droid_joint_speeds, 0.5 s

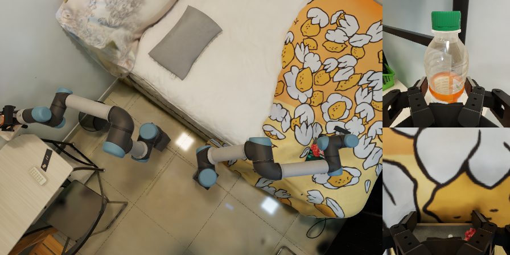R joints -226 -46 49 -97 -83 -57, 673 -720 -75, 13 3 -99, 19 -98 0, 84. L joints -70 -83 91 -171 -69 -6, -440 825 271, -64 72 -27, 75 66 0, 58. Camera -13 -123 1558, 12 10 -99, 61 -79 0

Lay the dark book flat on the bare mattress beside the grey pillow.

[-0.13, -0.21, 0.34, -0.12, 0.00, -0.18, 0.01, -0.06, -0.18, 0.18, 0.02, 0.05, -0.04, 0.00]
